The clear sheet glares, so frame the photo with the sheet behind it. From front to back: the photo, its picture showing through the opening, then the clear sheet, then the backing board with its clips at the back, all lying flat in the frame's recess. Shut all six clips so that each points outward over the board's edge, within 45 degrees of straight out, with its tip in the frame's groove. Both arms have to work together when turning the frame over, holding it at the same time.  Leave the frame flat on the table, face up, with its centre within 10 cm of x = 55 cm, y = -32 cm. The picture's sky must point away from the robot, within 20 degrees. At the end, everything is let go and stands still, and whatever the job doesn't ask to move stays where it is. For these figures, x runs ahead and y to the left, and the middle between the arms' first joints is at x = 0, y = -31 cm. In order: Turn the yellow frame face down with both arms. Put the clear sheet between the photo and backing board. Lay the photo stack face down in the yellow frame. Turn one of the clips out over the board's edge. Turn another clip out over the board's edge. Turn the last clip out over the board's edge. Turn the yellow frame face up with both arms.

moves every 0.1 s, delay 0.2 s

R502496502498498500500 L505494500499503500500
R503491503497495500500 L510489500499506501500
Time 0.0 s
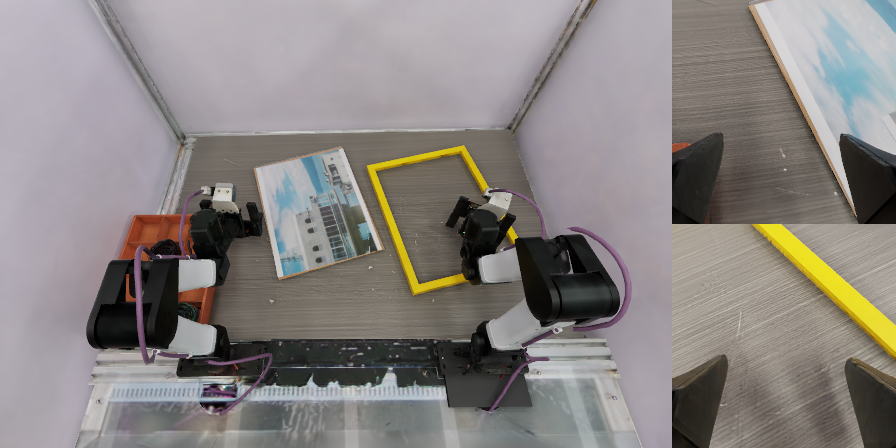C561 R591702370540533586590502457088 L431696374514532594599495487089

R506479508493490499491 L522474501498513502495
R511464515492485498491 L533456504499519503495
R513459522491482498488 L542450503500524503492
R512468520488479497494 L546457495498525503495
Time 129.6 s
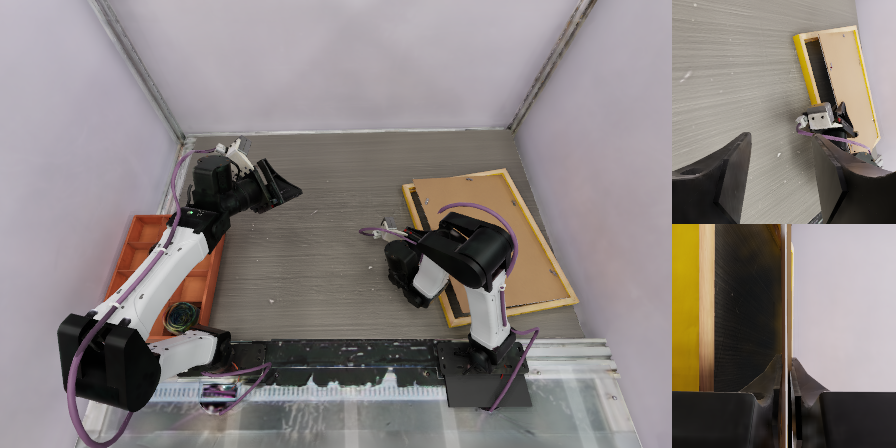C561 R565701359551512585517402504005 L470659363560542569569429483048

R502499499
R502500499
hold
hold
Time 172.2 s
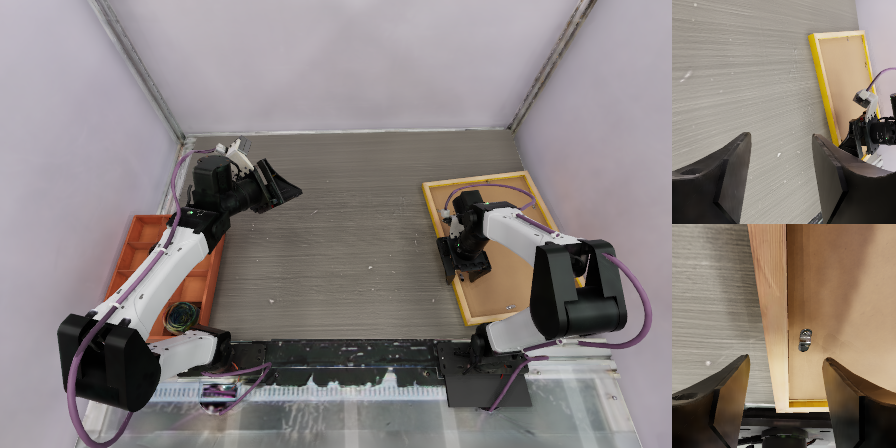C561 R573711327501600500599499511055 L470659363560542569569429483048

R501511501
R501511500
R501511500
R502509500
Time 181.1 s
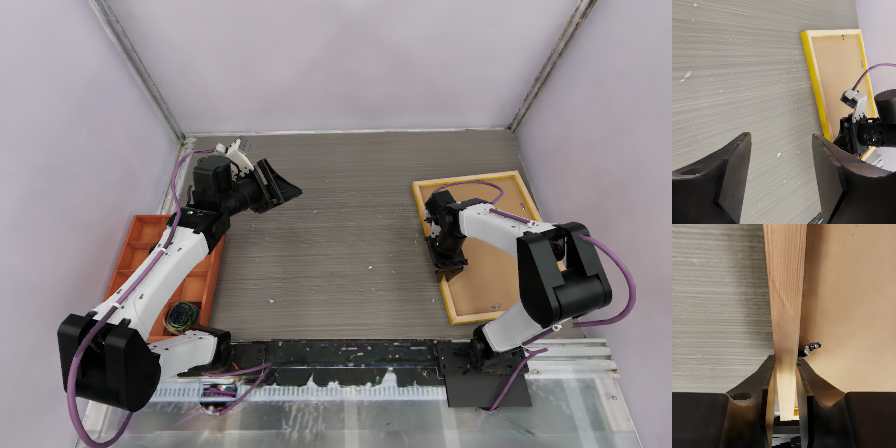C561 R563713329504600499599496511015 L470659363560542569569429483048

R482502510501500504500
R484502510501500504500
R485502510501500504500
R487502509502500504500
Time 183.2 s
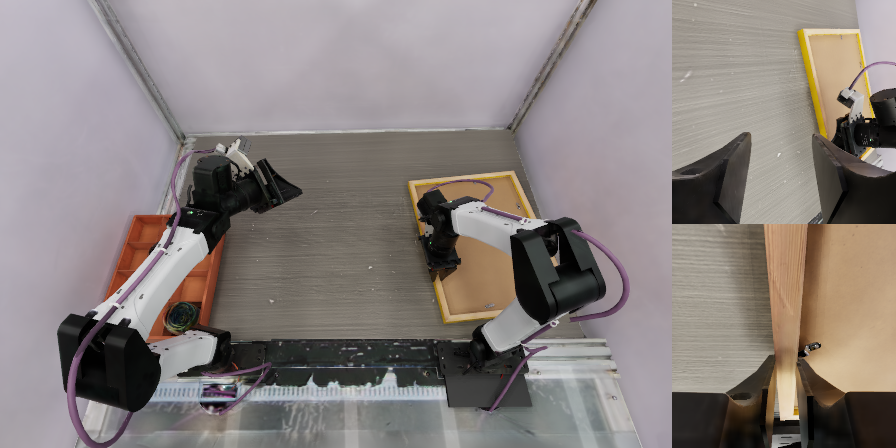C561 R559713329504600498599496510015 L470659363560542569569429483048

R492502508502499503512
R497502509
R498502509
R498502509
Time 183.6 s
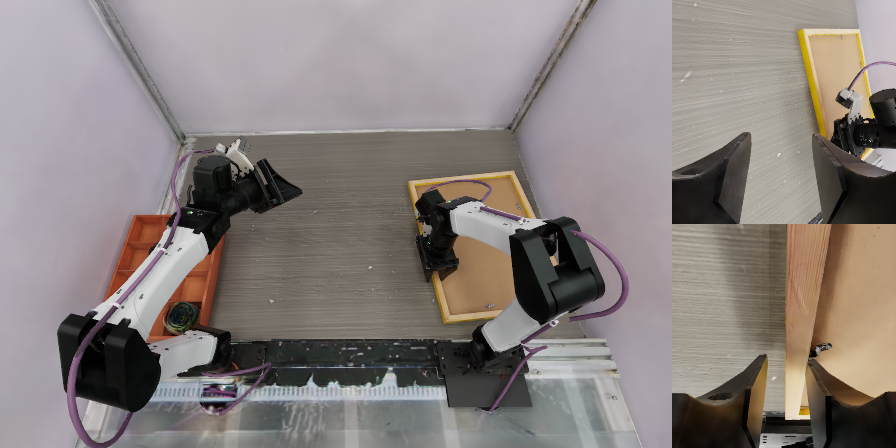C561 R558713329502600498599499511029 L470659363560542569569429483048

R498502509503500501500
R498496509503500501505
R498489509503500501505
R499477509503500501511
R500466509503501500508
R504465505502503499508
R509469496501505498500
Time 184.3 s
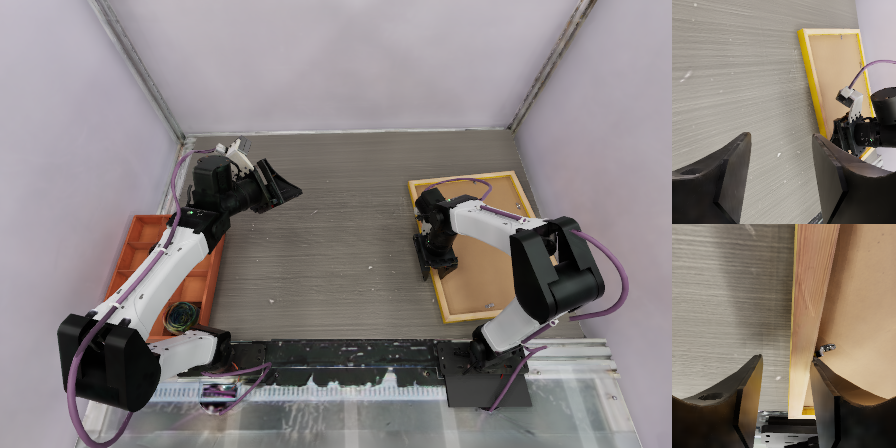C561 R556711331499600499599501511038 L470659363560542569569429483048

R518478487499512497500
R524484483498518497500
R529488481497525497500
R533493477496528496500
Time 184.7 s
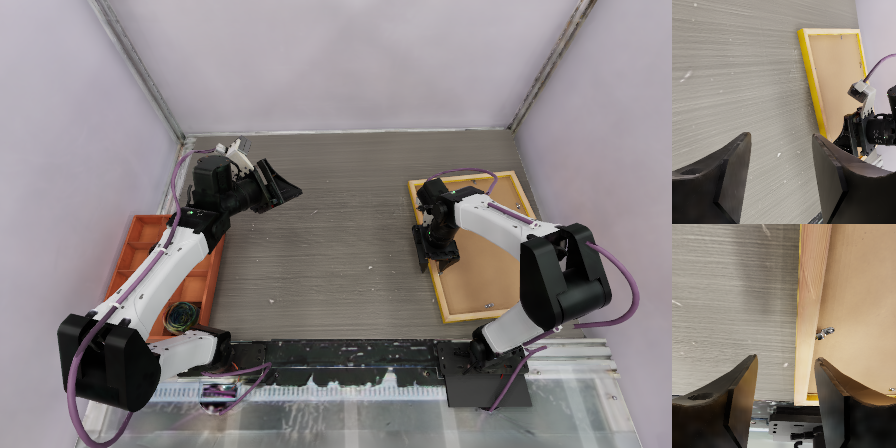C561 R555705333497600503600503508043 L470659363560542569569429483048

R533495474496529496505
R531495473496529497505
R531495474497530497505
R530495475497530497500
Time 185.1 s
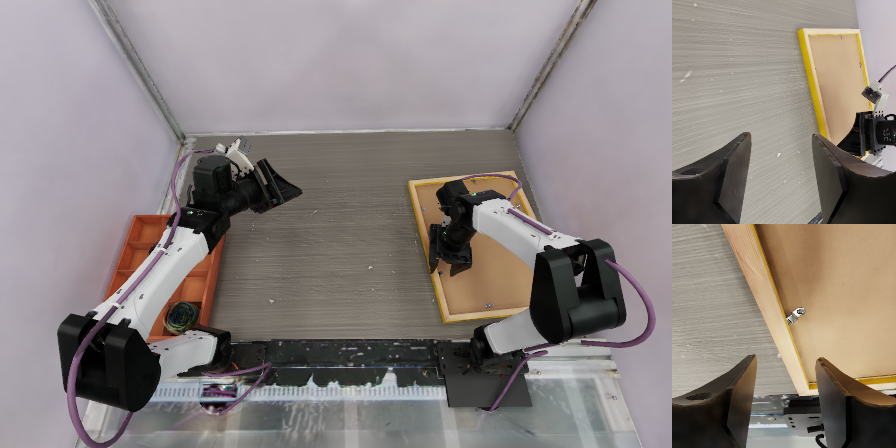C561 R562704330497600503598503483046 L470659363560542569569429483048

R529496474496529497500
R529496473495529497500
R528496473495529497500
R528497472495529498500
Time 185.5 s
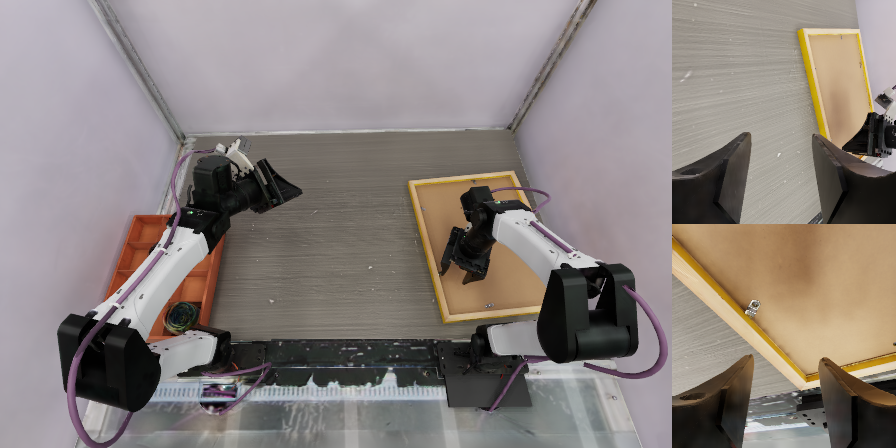C561 R569703326498600504590504456049 L470659363560542569569429483048

R527497471495529498505
R526498470495529498505
R524498470494528498506
R523498470494528499500
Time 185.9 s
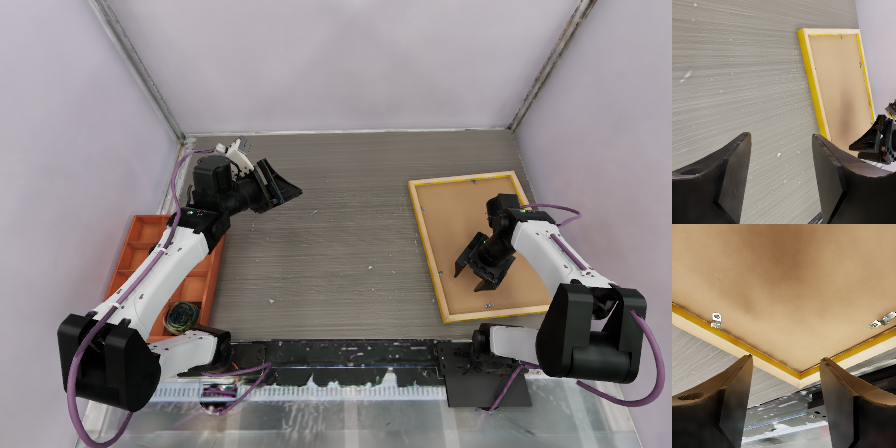C561 R577703322498600505573504432052 L470659363560542569569429483048

R523498469494528499500
R522499469494528499500
R520500468494528499500
R519501469494527500500
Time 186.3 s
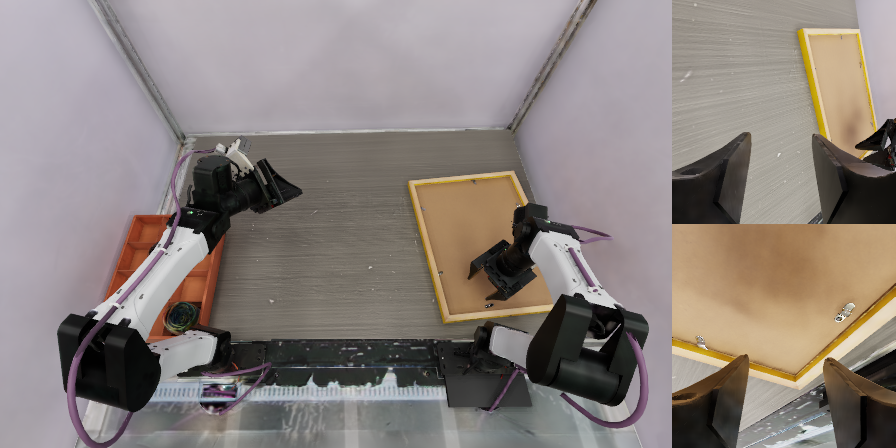C561 R584702318500600505551505414056 L470659363560542569569429483048

R517505470494525500505
R514508472494522501505
R509509475494518501500
R505507480495512500500
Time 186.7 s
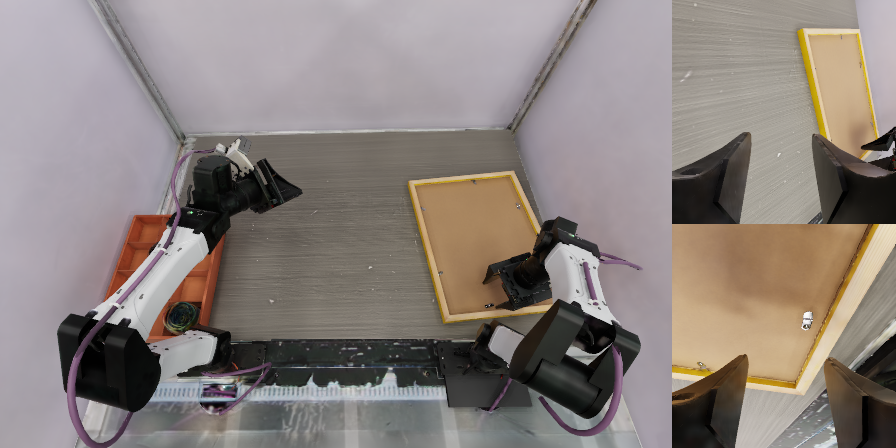C561 R591703313500600505527504404059 L470659363560542569569429483048

R504506485496508499500
R503507487497506499500
R504508487497507499500
R504509486496507499500
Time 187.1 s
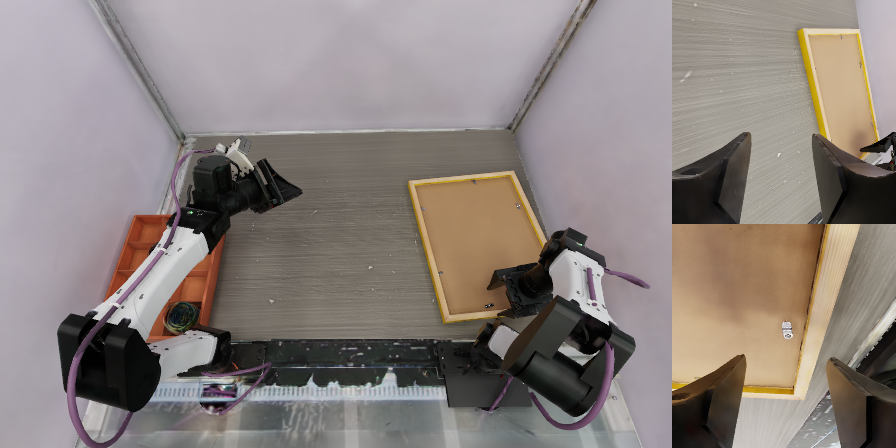C561 R592705310499600503516503401061 L470659363560542569569429483048

R503507487496506499500
R502507488496504499500
R501507488496503500500
R500506488496503500500
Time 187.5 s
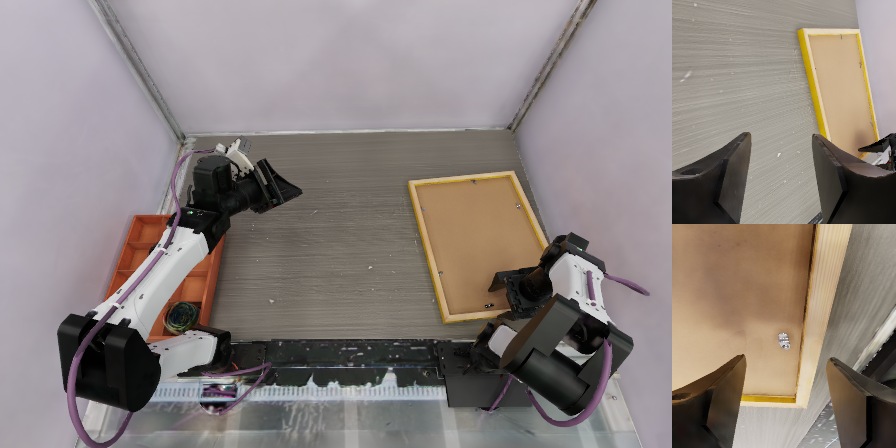C561 R593707309500600503512503401061 L470659363560542569569429483048

R500505488495503500500
R499503488495502500500
R499503487495502500500
R499502487495502500500
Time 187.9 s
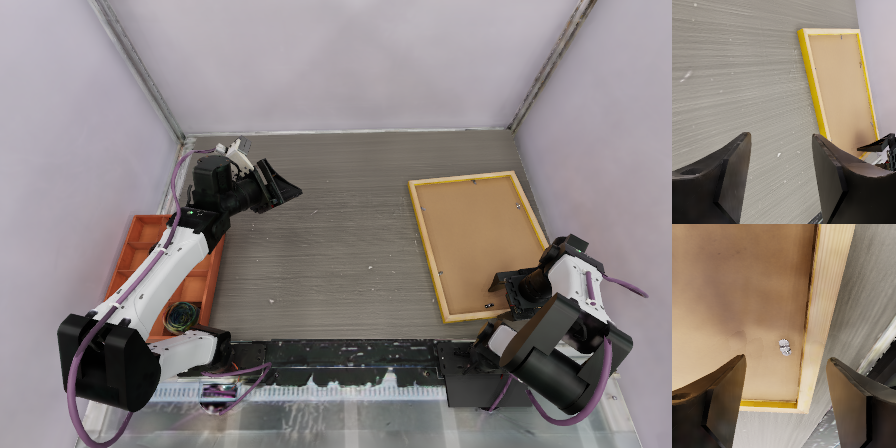C561 R594708309500600504511504401061 L470659363560542569569429483048

R498502487495502501500
R499502488495502500500
R500501490496502500500
R499500491496501500500
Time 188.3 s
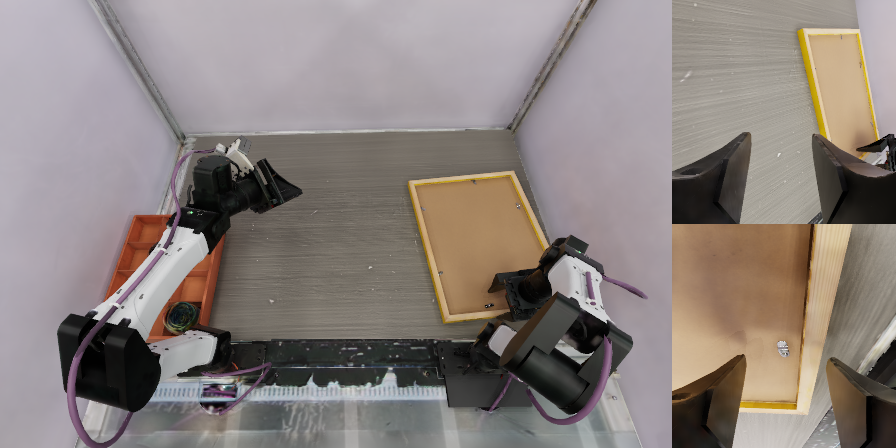C561 R594709309500600503510503401061 L470659363560542569569429483048

R500499494
R500499497
hold
hold
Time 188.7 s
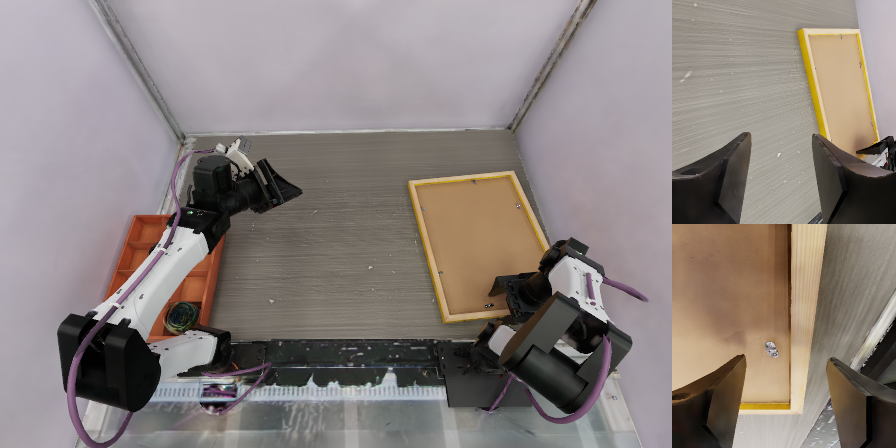C561 R593709307500600500509500400061 L470659363560542569569429483048

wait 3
R501501501
R502502500
R502505500501500499495
R503509500501499499495
R502509500
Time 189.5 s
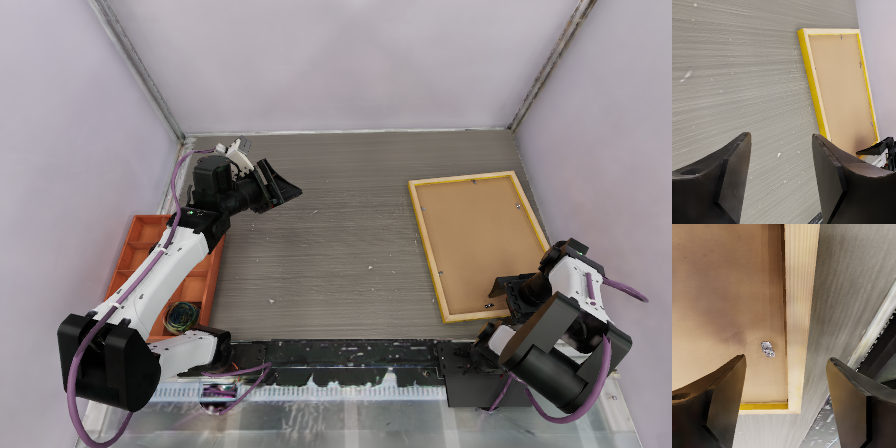C561 R594709306500600499508499400060 L470659363560542569569429483048

R503510501
R503510502
R503512502
R502510502
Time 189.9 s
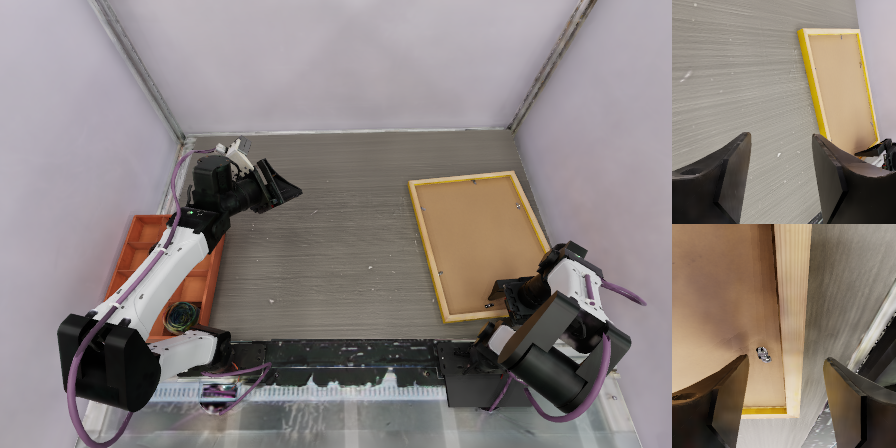C561 R593711305500600499507499400057 L470659363560542569569429483048

R502509502
R502509502
R502508502
R502508502
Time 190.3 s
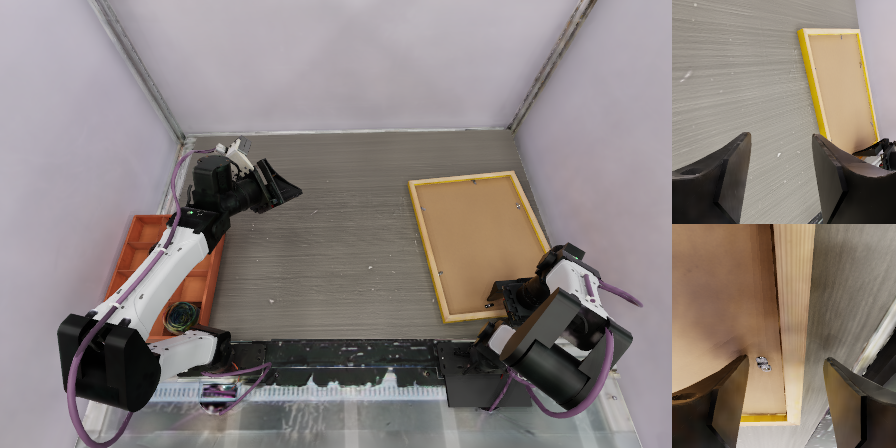C561 R593713305500600499507499400057 L470659363560542569569429483048

R502508502
R502507502
R502507502
R502507501
R502507501
R502507501
R502507501
R502507501
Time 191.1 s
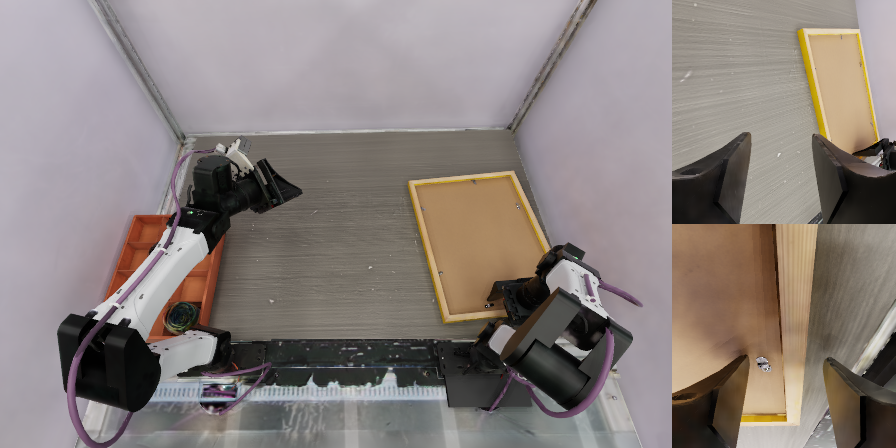C561 R593713305500600499508499400056 L470659363560542569569429483048

R502507501
R502507501
R502507501
R502507501
R502507501
R503507500501499500487
R503507499501499500487
R504507496500499499478
R504507492498499498486
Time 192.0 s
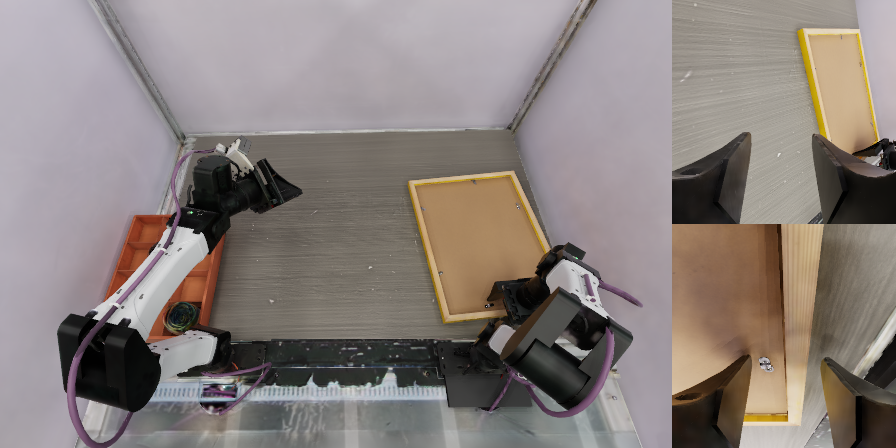C561 R593713306499600501508501400049 L470659363560542569569429483048

R503506490497498498480
R502506491497499498485
R501506491497499498484
R500505491497499498488
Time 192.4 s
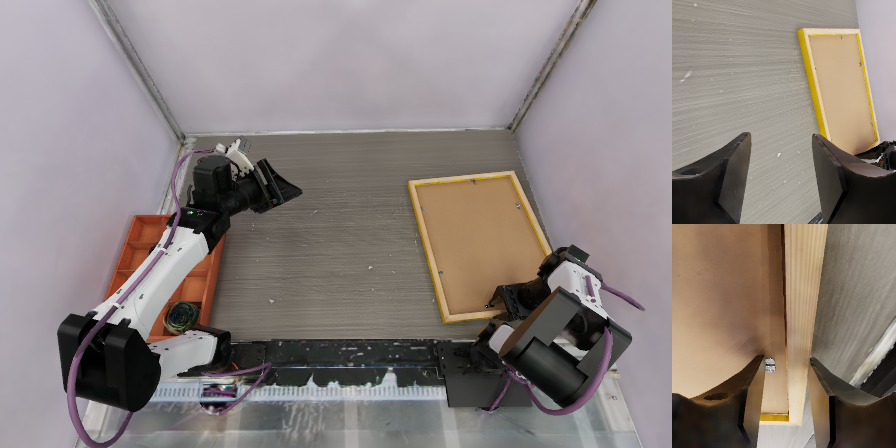C561 R594713306498600503508503400030 L470659363560542569569429483048

R499505492498499498490
R498504494499500499495
R498504495
R498504496
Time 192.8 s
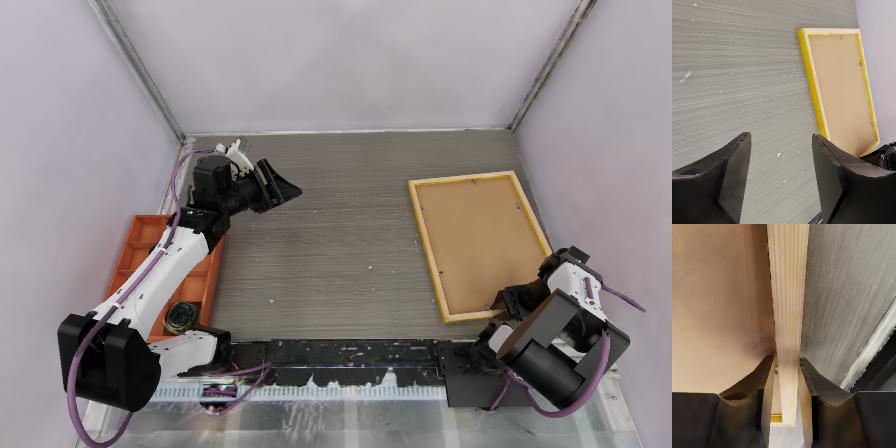C561 R594713305500600501509501400018 L470659363560542569569429483048

R498504496
R498504496
R498504496
R498504496
R498504496
R498504496
R498504496
R498504496
R498504496
R498504496
R498504496
R498504496498500500514
R498504496498500500514
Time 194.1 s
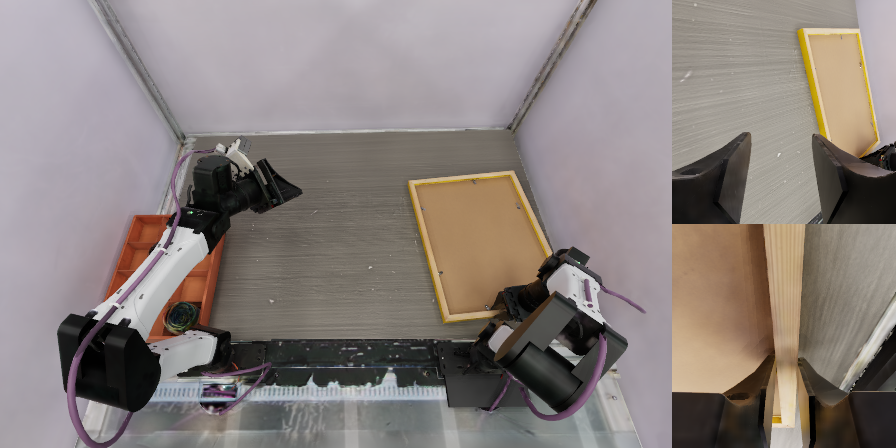C561 R594713304500600502509501400016 L470659363560542569569429483048

R498504497499500501511
R497504501
R497504502
R497504502
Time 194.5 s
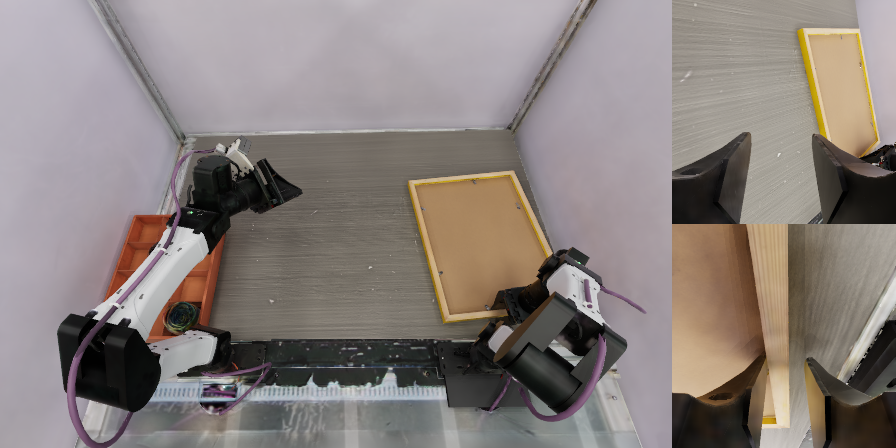C561 R594713303501600499509499400029 L470659363560542569569429483048

R497498502501499501505
R497492502501499501505
R497482502502499501512
R498472504502499501509
R502471507502496501508
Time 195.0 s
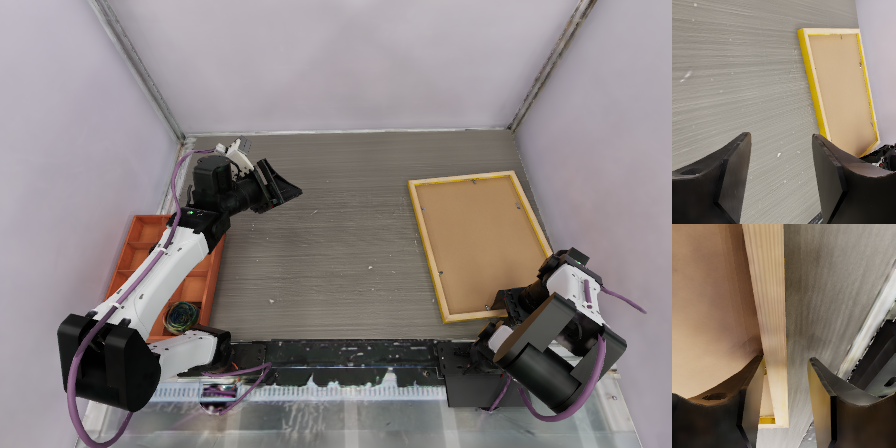C561 R594713302501600498509498400034 L470659363560542569569429483048

R505475509502493501500
R509485510501486502500
R514490511500480503500
R520491515501475502500
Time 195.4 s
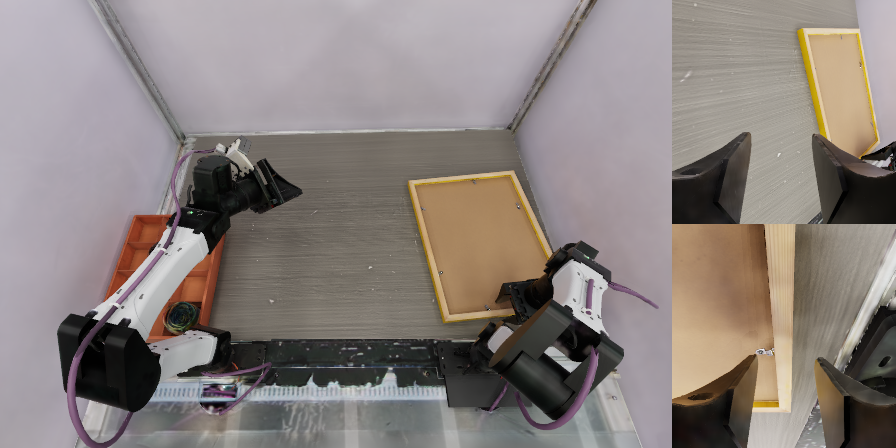C561 R596707304503600500511499401043 L470659363560542569569429483048

R524491518503472501500
R527491520504470500505
R528492521505470500505
R529492522505469500505
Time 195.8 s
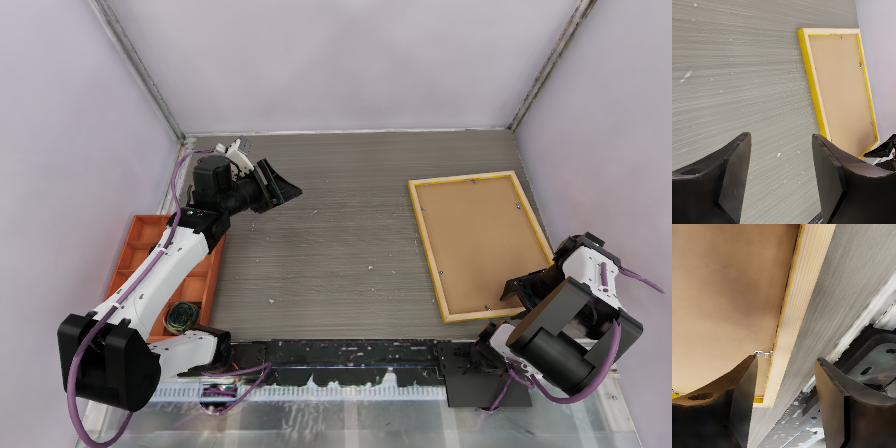C561 R600706306499600496531497405044 L470659363560542569569429483048

R529493522505469500500
R529492522505469500500
R528493522505469500500
R528493521505469500500
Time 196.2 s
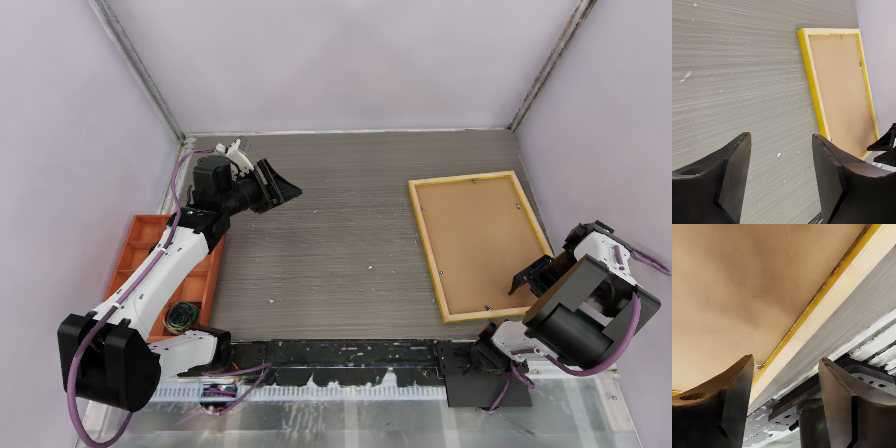C561 R608705310499600496555497417049 L470659363560542569569429483048

R528493521504469500500
R528493521504469500505
R528493521504469500505
R527493521504469500506
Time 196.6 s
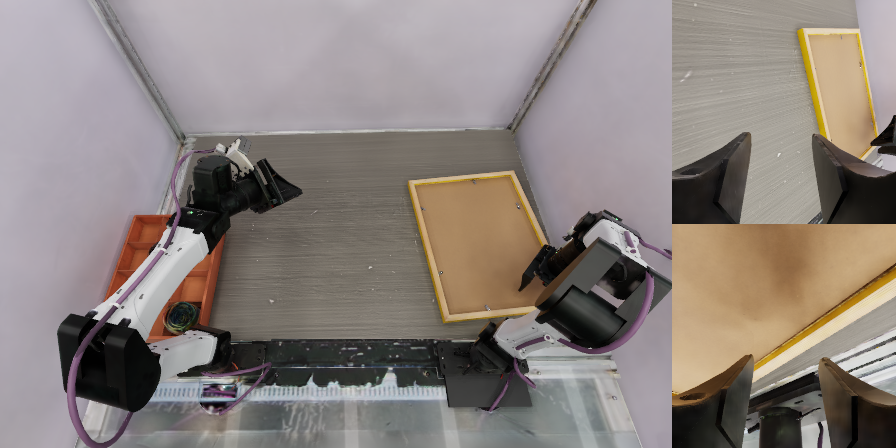C561 R615704314500600497575498434050 L470659363560542569569429483048

R527493521504469500500
R527493520504469501500
R526493520503469501500
R525494519503469501500
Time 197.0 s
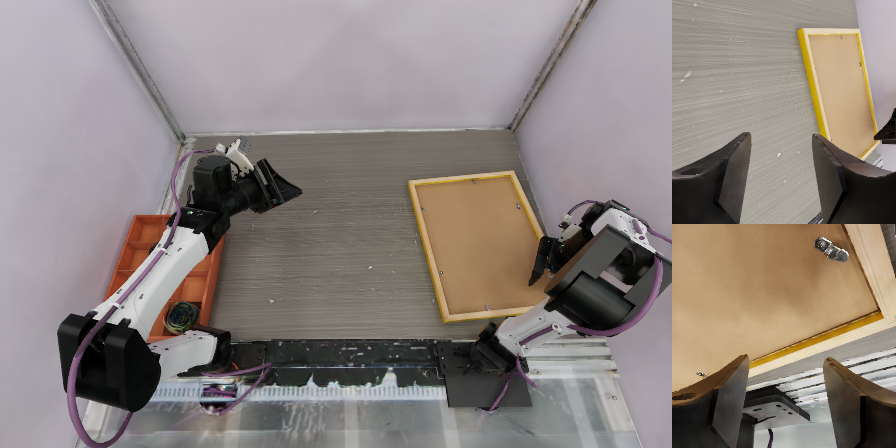C561 R623703319501600498590498457056 L470659363560542569569429483048

R524495517502469502500
R521499515502472502505
R518502514502475502505
R515504512502479502500
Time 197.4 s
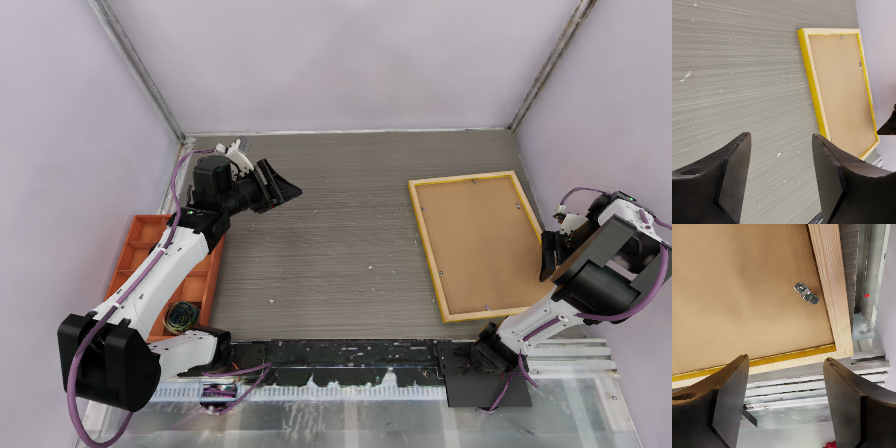C561 R630703323501600499598498483057 L470659363560542569569429483048

R512502511503484501500
R511502512504488501500
R510502512504491500500
R510504512504493500500
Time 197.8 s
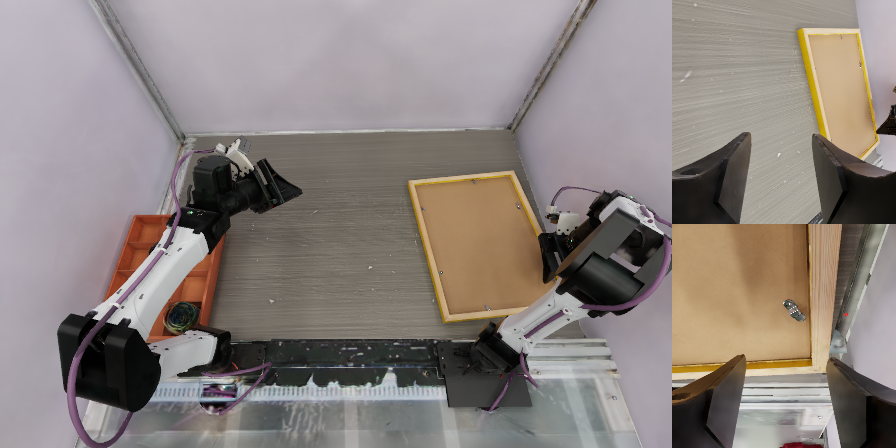C561 R633705324500600497600500501061 L470659363560542569569429483048

R510505512504494500500
R508505511504495500500
R507504510504497500500
R505502510504498500500
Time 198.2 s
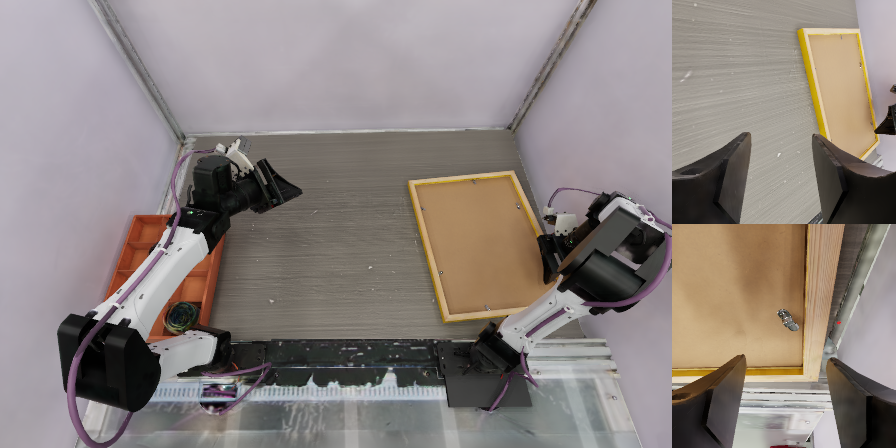C561 R635707325499600497600501506061 L470659363560542569569429483048

R504501508504498500500
R503501508503498500500
R503501507503498500500
R503501508503498500500
R503501508504498501500
R503501507503499500500
R503501507503499500500
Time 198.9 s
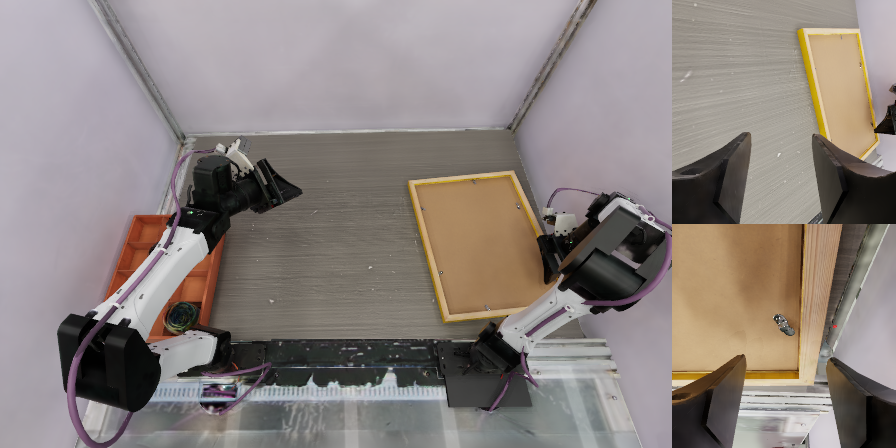C561 R635708325500600497600501508061 L470659363560542569569429483048

R503500506
R503500506
R504500505
R504499504
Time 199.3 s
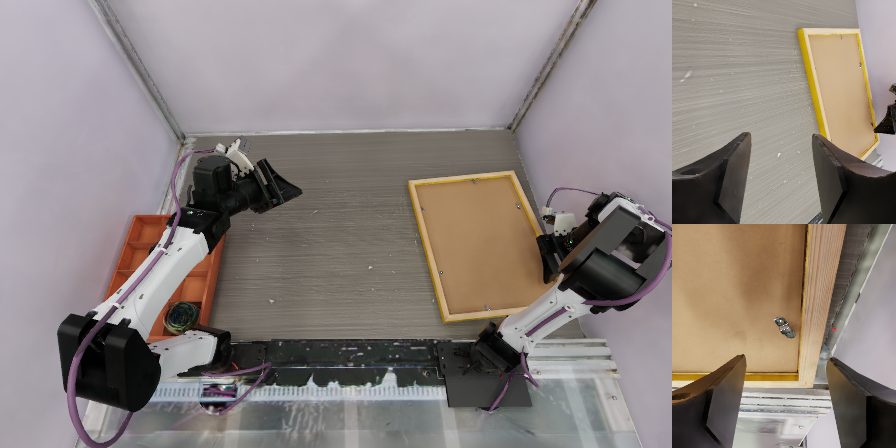C561 R635708326499600498600501509061 L470659363560542569569429483048

R504499503
R504498503
R504498502
R504498502
R504498502
R504499502
R504499502
R504499502
R506500503
R508501504
R509502504
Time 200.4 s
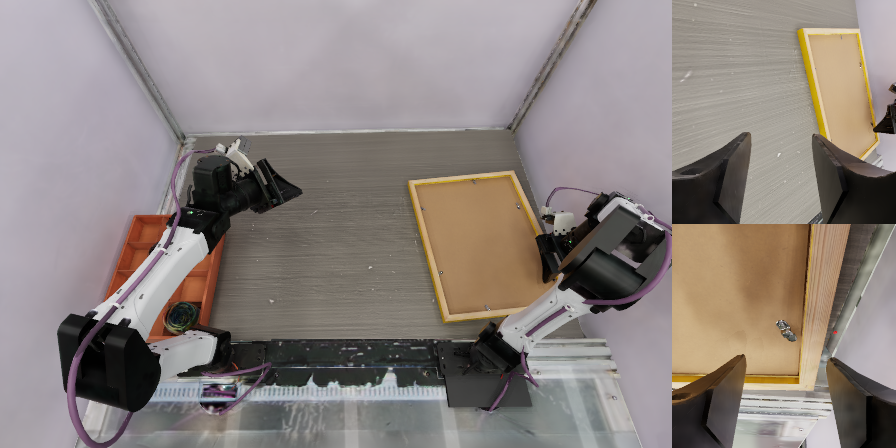C561 R635708326498600498600502510061 L470659363560542569569429483048

R510504505502502498500
R510507503502502497500
R510511503502502497500
R500500500500500500500
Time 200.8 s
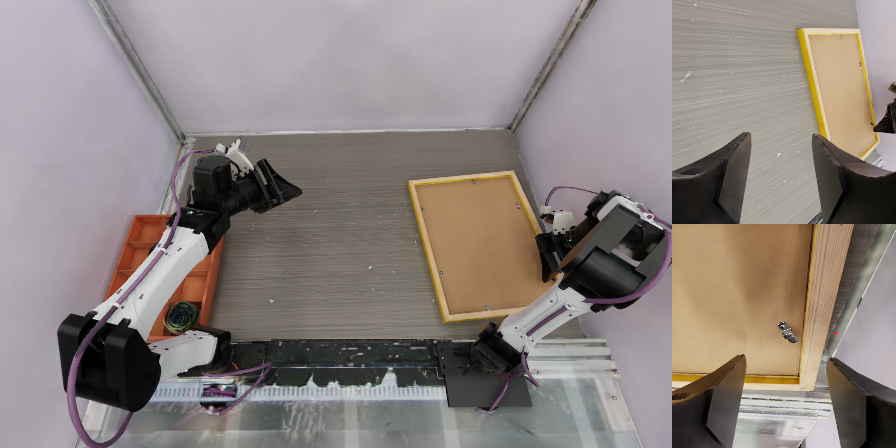C561 R635708327497600498599503510061 L470659363560542569569429483048

R500500500
R500495499
R500495499
R500495499
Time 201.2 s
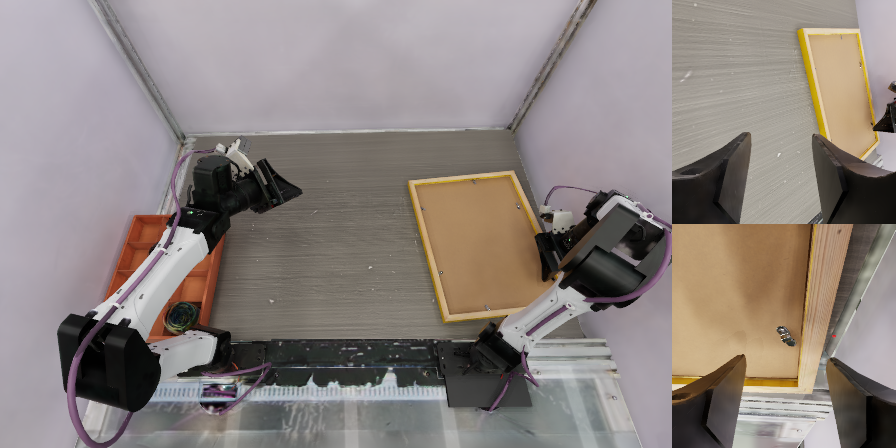C561 R635709327498600498599503511061 L470659363560542569569429483048

R501496500
R503500501501501499492
R505503502501501498492
R508508503501501498484
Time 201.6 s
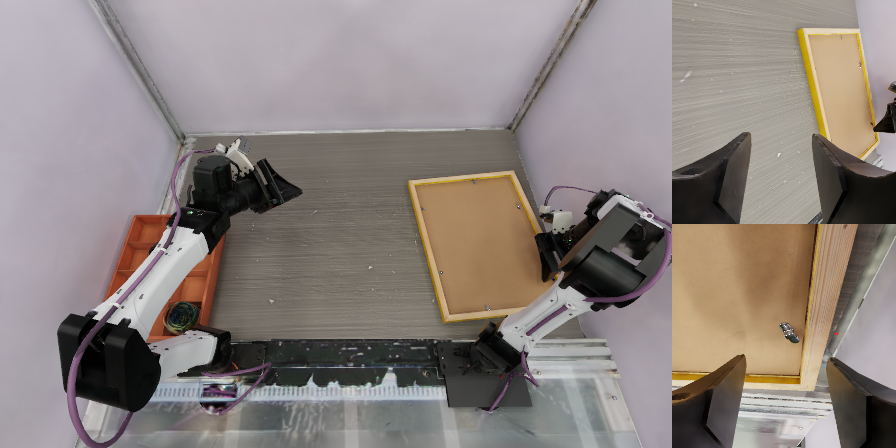C561 R634708327497600497599504511060 L470659363560542569569429483048

R510512504502502497489
R511514504502502497492
R500500500500500500500
R500500500
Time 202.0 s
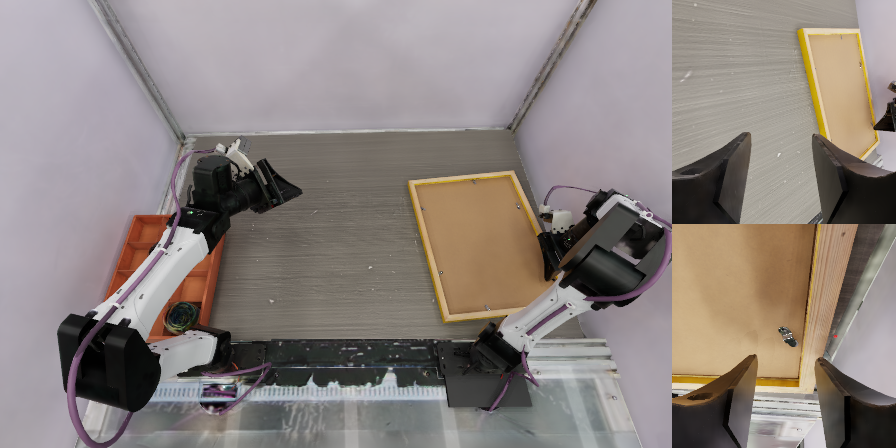C561 R634709328497600498599503511044 L470659363560542569569429483048

hold
hold
hold
R500501499
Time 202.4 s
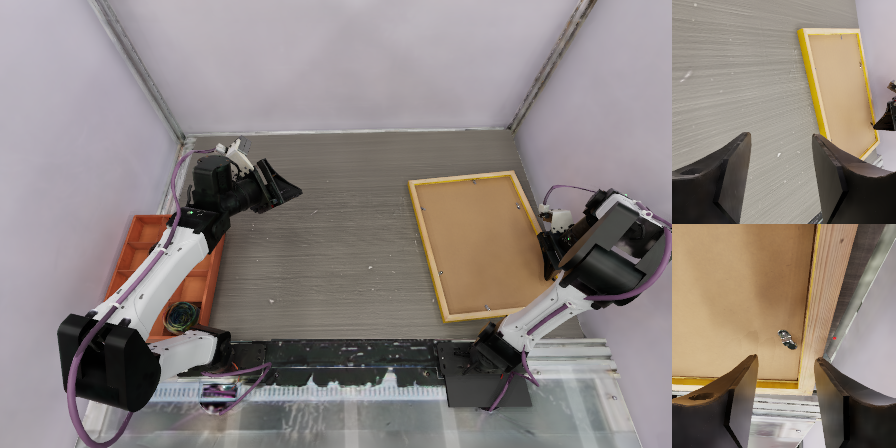C561 R635709328497600498599504512043 L470659363560542569569429483048

R500503499
R500505499
R500507499
R501508499500500500486
R500508499500500500486
R500508499500500500480
R500507498500500500489
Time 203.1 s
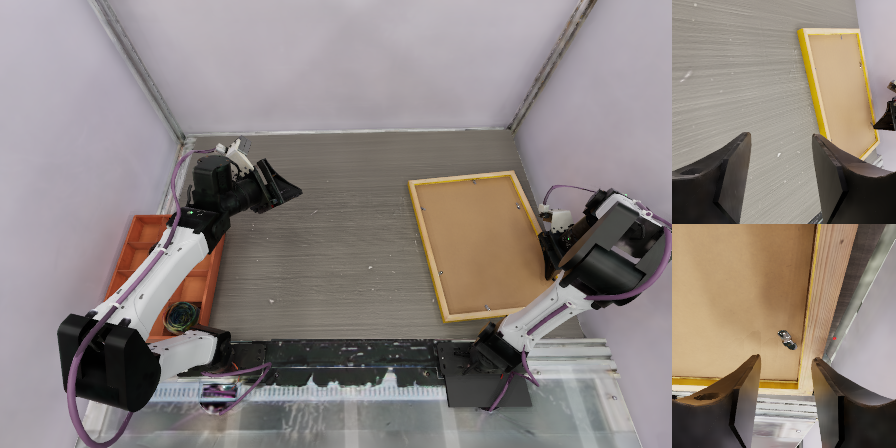C561 R635709328497600498599503512034 L470659363560542569569429483048

R500507497500501500493
R500506497
R500506497
R499506497
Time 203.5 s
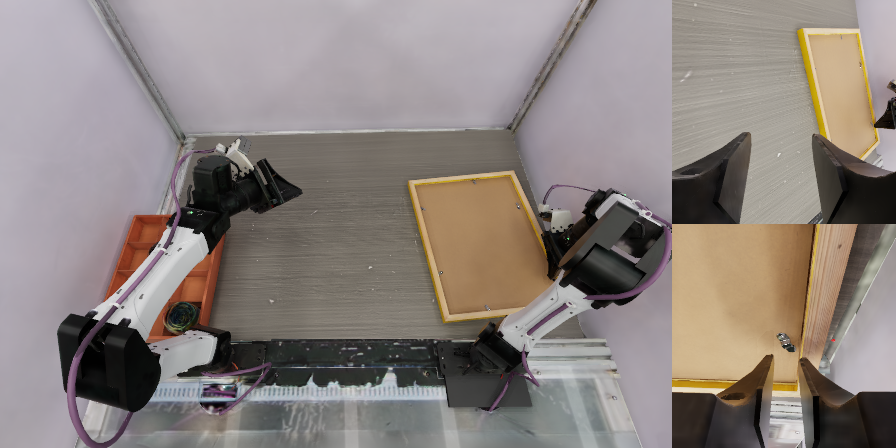C561 R635709329497600498599503512019 L470659363560542569569429483048

R499506496499500500495
R498504495498501501495
R497502493498501502500
R496502493497501502500
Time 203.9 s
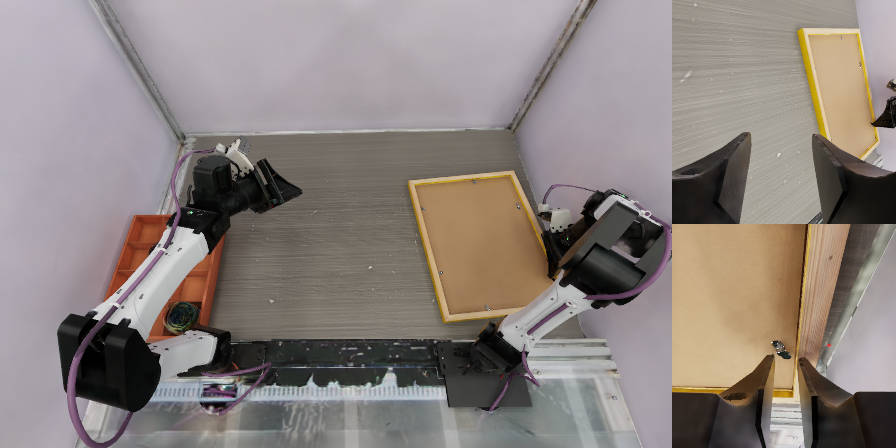C561 R636710330499600500599501512017 L470659363560542569569429483048

R496502493497501502500
R496502493497501502500
R496502493497500502500
R496502493498500502500
R496502494498500502500
R496502494498500502500
R496502494498501502500
R496502494498501502500
R496502494498500502500
R496502494498500502500
R496501494498500502500
R496501494498500502500
R496501494498500502500
R496501494498500502500
R496501494498500502500
R495498494498501500507
R494494494498501498507
R493487494499502493522
R493481496500502489517
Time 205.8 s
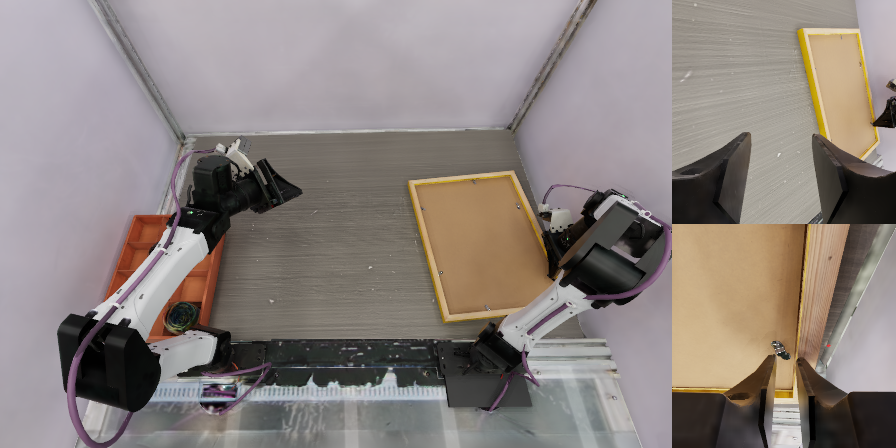C561 R635710329499600500599501512018 L470659363560542569569429483048

R496479497500501485529
R500476503501500483518
R502478509502498484519
R503480513504497485508
